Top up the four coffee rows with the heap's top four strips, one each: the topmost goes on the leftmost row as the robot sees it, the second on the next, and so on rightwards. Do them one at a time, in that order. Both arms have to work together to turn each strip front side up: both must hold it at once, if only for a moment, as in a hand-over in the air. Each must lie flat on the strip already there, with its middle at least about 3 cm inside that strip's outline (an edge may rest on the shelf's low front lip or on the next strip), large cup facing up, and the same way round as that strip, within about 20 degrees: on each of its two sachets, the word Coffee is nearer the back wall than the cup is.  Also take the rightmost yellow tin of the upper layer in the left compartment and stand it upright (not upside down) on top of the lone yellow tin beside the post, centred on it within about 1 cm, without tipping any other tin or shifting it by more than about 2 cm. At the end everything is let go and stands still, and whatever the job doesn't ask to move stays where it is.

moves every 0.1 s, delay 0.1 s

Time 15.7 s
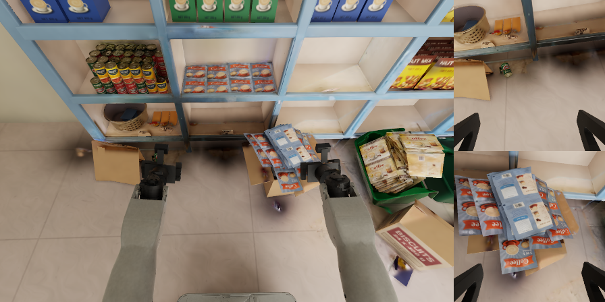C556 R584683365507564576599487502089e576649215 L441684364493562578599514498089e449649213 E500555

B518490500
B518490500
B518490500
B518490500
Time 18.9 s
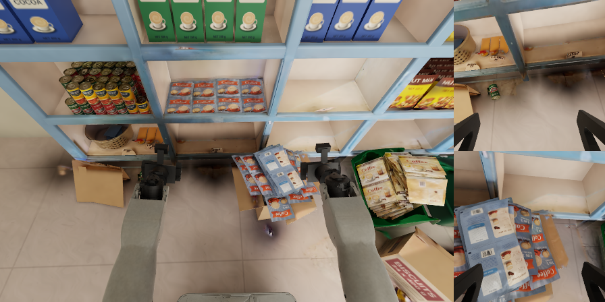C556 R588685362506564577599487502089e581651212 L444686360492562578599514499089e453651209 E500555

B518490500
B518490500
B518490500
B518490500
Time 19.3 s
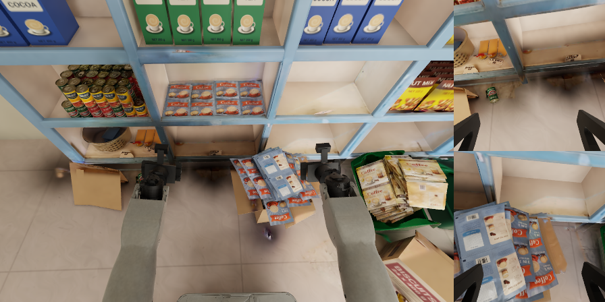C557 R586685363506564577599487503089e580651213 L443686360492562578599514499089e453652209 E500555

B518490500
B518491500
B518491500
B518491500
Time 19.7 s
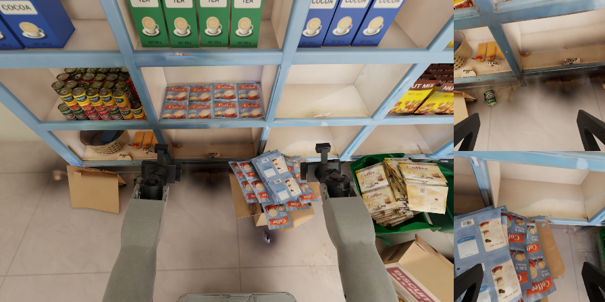C556 R590687361507564577599487501089e582653211 L447688360493562578599514498089e454653209 E500555

B518490500
B518490500
B518490500
B518490500
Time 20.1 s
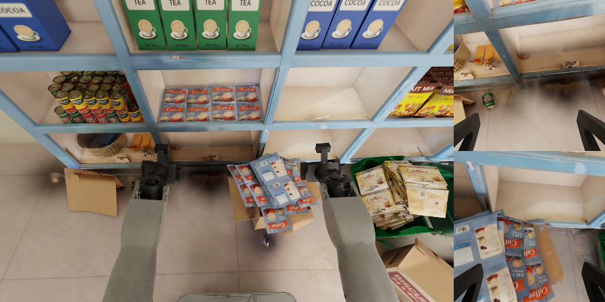C556 R585684361507564577599487502089e577651211 L442685360493562578599514498089e449651209 E500555

B517490500
B517490500
B517491500
B518491500
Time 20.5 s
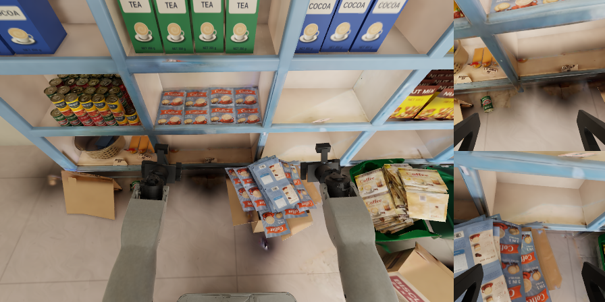C556 R583688363505564577599487504089e578654213 L439689359491562578599514500089e450654208 E500555

B518491500
B518490500
B518490500
B518490500
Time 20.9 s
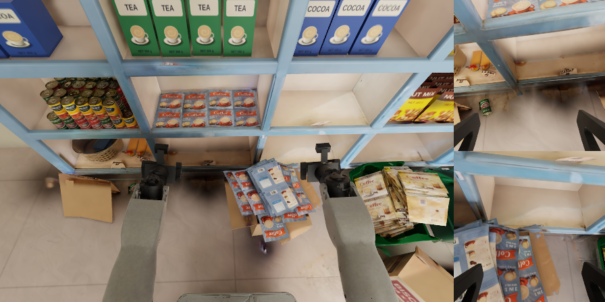C556 R586688360507564577599487502089e578654209 L442689358493562578599514498089e450654207 E500555

B518490500
B518491500
B518491500
B518491500
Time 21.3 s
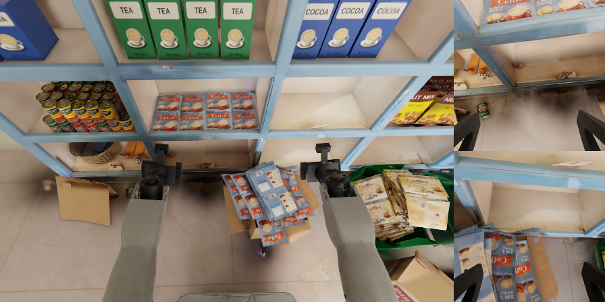C556 R584690359507564577599487502089e576656209 L441690358493562578599514498089e449656207 E500555

B518490500
B518490500
B518490500
B518490500
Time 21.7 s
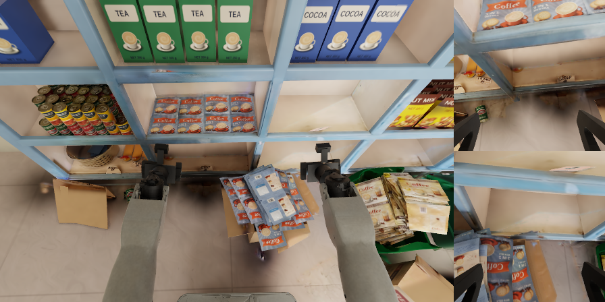C557 R594687358507564577599487501089e585653207 L450688357493562578599514498089e457653206 E500555

B518490500
B518490500
B518491500
B518491500
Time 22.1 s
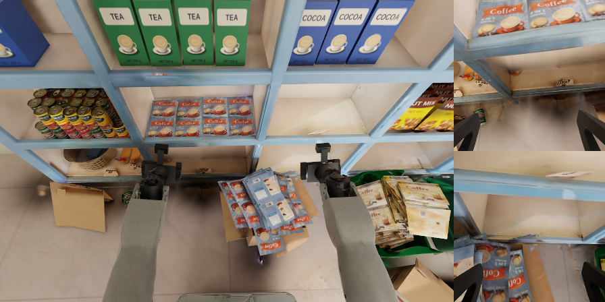C556 R584689360507564577599487502089e575655210 L440690359493562578599514498089e447655208 E500555

B518491500
B518490500
B518490500
B518490500
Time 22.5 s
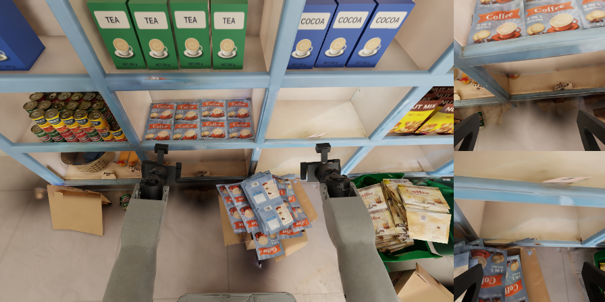C556 R586683363507564577599487502089e578649213 L442684362493562578599514498089e450649211 E500555

B518490500
B518490500
B518490500
B518491500
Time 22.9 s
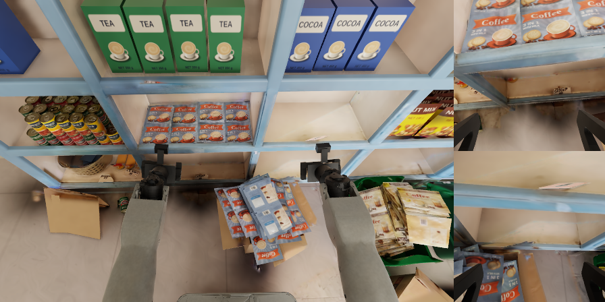C557 R592686360507564577599487502089e583652210 L448687359493562578599514498089e456652208 E500555

B518491500
B518491500
B517490500
B517490500
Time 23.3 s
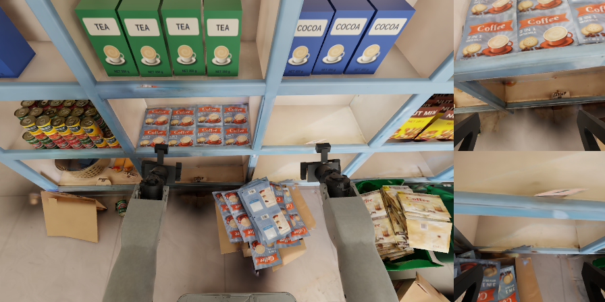C557 R584690362507564577599487502089e576656212 L440691360493562578599514498089e448656209 E500555

B517490500
B518490500
B518491500
B518491500
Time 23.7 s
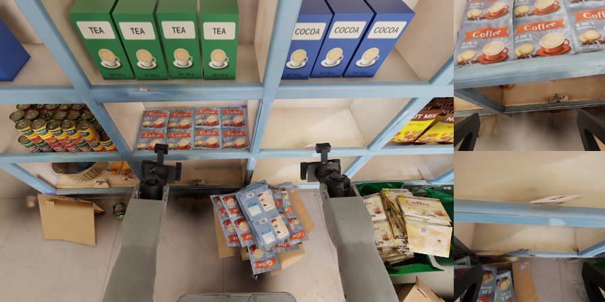C556 R586686362507564577599487502089e578652211 L443687360493562578599514498089e451652209 E500555

B518491500
B514492500
B509494500
B505496500
